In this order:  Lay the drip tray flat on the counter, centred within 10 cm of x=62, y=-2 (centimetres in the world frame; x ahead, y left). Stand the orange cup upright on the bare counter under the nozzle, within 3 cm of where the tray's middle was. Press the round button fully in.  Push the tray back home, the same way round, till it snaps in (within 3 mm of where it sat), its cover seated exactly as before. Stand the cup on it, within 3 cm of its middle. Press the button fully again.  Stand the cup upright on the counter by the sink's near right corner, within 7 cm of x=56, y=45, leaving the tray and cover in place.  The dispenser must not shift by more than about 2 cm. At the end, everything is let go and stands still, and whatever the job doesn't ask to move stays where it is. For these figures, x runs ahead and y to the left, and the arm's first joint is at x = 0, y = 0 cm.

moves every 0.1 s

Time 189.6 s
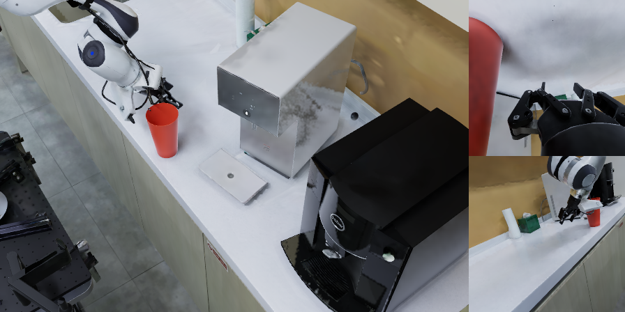C550 R454786552550578538456486589070e335668519

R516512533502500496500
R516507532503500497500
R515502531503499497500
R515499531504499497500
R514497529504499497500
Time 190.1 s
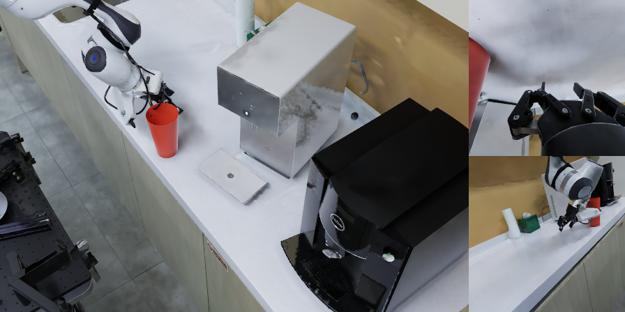C550 R454794554551578535457488590070e335675527

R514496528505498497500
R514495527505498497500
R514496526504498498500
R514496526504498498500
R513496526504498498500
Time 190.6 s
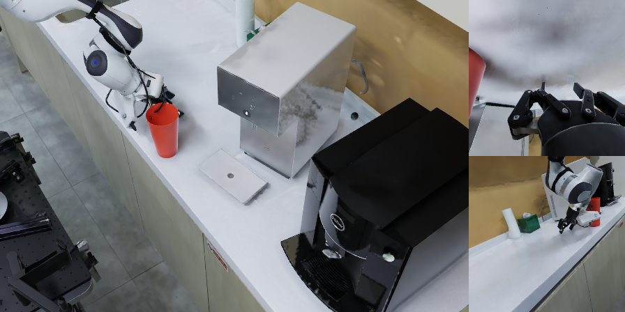C550 R454797555552578535457488590070e335678530

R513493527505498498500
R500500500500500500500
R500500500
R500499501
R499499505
